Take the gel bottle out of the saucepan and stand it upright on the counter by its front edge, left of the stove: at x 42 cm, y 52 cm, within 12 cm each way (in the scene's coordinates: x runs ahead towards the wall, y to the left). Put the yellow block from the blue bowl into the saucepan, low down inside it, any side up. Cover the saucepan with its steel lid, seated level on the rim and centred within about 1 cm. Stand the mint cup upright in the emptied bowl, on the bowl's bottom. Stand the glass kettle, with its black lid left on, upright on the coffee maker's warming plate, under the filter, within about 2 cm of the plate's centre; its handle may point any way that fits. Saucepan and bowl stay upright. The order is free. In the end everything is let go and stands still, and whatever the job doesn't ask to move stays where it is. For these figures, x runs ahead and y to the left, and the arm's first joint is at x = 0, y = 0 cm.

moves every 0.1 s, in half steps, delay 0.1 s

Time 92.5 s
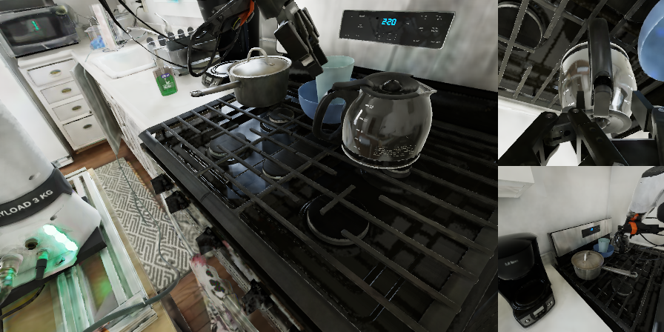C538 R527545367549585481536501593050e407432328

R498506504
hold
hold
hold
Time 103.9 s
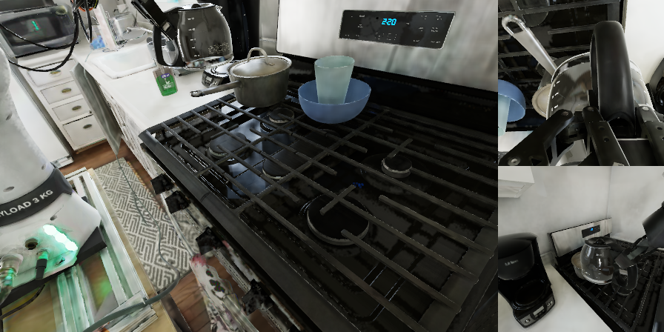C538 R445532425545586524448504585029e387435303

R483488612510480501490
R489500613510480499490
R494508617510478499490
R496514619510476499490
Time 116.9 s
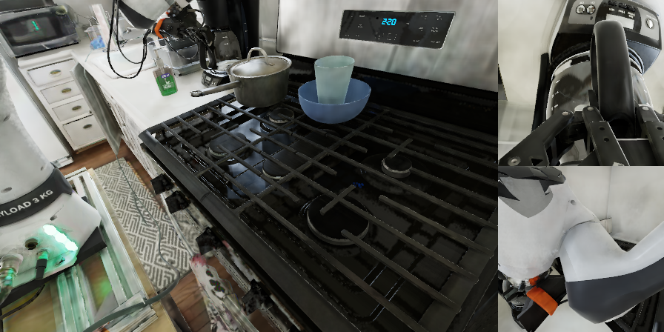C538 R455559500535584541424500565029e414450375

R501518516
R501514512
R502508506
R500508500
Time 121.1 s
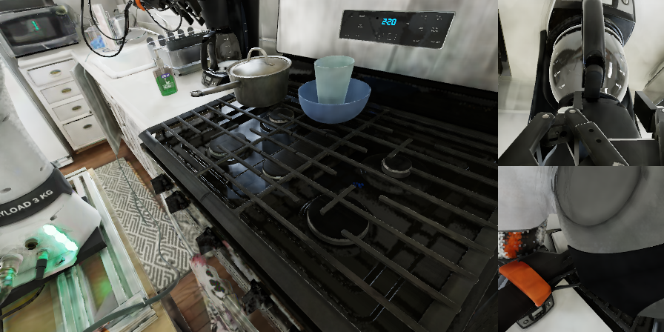C538 R449536496536582544424498565055e408441362

R496514476490498503500
R496514478490498505500
R495512482490498505500
R495506484492498503500
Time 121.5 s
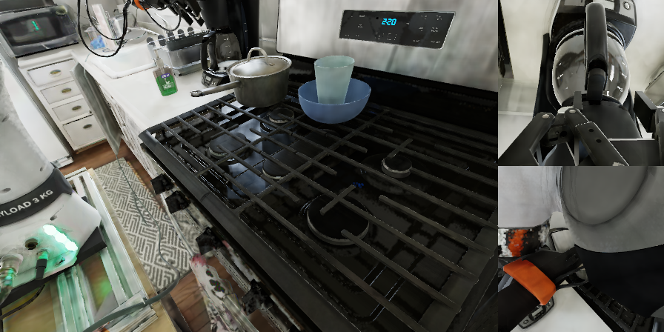C538 R449538495535584542424499565055e407440361

R497502490
R498500494
hold
hold
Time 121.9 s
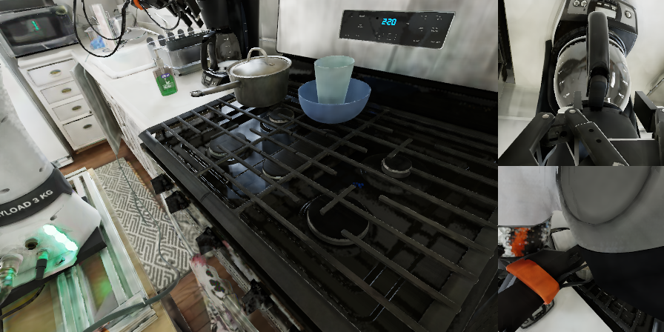C538 R448538493534585541424500565055e407440361

hold
hold
hold
hold
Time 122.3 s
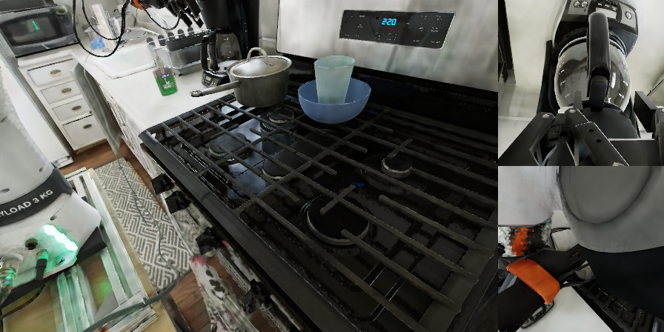C538 R448538493534585541424500565055e407440361

hold
hold
hold
hold
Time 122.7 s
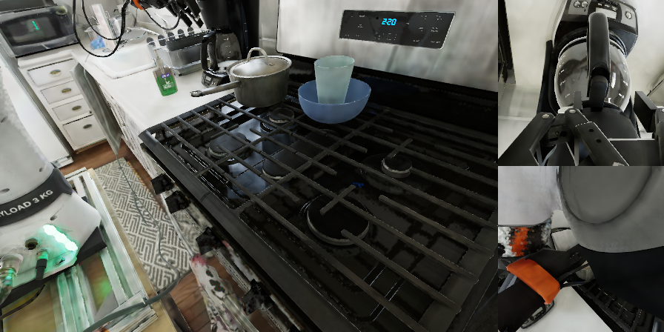C538 R448538493534585541424500565055e407440361

hold
hold
hold
hold
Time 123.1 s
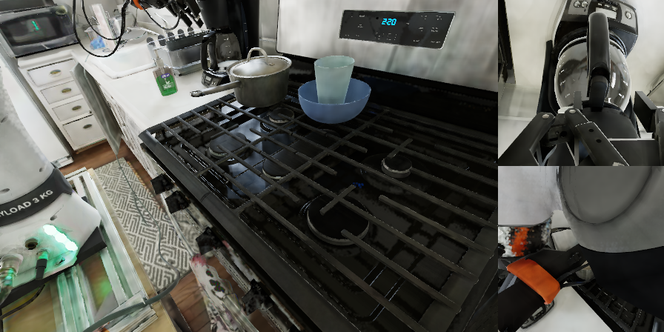C538 R448538493534585541424500565055e407440361

done
